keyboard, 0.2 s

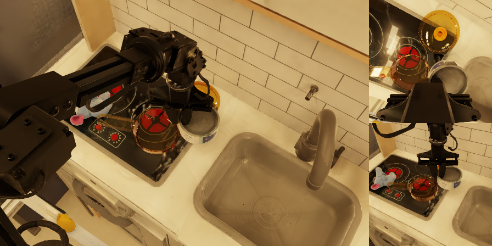R -5 524 309, 0 100 0, 99 0 -15, 6. Camera 601, 0 87 49, 100 0 0

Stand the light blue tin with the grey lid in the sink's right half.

> d32 f1 s46 q1 x6
